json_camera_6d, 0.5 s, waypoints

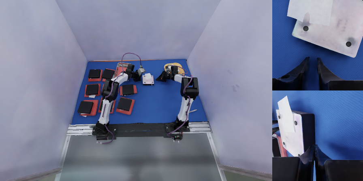R 216 -118 1107, -68 -12 72, 64 37 67, 0. L 39 -118 1110, 73 4 68, 37 82 -44, 12. Camera 955, 0 -47 -88
{"right": {"position": [0.216, -0.118, 1.107], "rotation": [0.346, -0.922, 0.171, 0.642, 0.366, 0.674], "gripper": 0.000}, "left": {"position": [0.039, -0.118, 1.110], "rotation": [0.577, -0.569, -0.586, 0.368, 0.821, -0.436], "gripper": 0.012}}

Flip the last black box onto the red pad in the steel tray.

{"right": {"position": [0.216, -0.118, 1.107], "rotation": [0.346, -0.922, 0.172, 0.642, 0.366, 0.673], "gripper": 0.000}, "left": {"position": [0.047, -0.113, 1.105], "rotation": [0.551, -0.588, -0.593, 0.342, 0.807, -0.482], "gripper": 0.012}}
